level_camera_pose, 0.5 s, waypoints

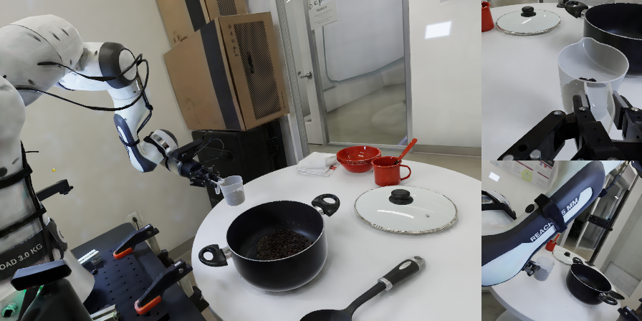R -164 340 830, 74 36 -56, -61 0 -80, 26. Camera 470, -8 31 95, 97 24 0
R459585457574536444439500420026

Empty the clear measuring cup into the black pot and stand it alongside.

R459580454574537443439500421000
